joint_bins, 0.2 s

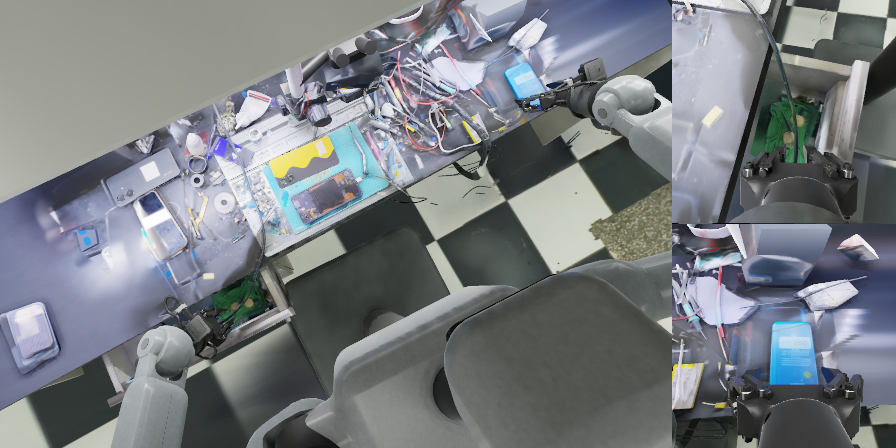R joints 7 -12 -68 100 90 -32 1, 398 -564 23, 47 -1 -88, -1 -100 1, 89. L joints 118 -11 -49 -114 -10 21 43, 245 356 -61, 10 -28 -95, -96 -27 -3, 28. Camera 186 84 1144, 12 -6 -99, -44 -90 0

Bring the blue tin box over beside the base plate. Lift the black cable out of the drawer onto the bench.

127 130 127 126 128 130 128 255 112 146 160 132 111 125 106 79
